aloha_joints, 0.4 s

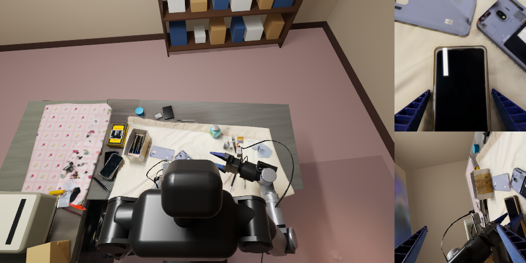R joints 11 -33 -3 -112 -116 61 -79, 301 -113 230, 46 88 -12, -17 -4 -98, 103. L joints 10 20 -41 -126 -20 77 45, 260 128 17, 53 2 -85, 4 -100 0, 93. Camera -27 -39 1243, 43 0 -90, 0 -100 0
[0.178, 0.340, -0.715, -2.198, -0.344, 1.348, 0.781, 0.90, 0.196, -0.575, -0.056, -1.957, -2.029, 1.071, -1.385, 1.00]

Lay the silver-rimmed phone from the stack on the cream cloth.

[0.172, 0.338, -0.718, -2.217, -0.340, 1.372, 0.792, 0.91, 0.196, -0.575, -0.056, -1.957, -2.029, 1.071, -1.385, 1.00]
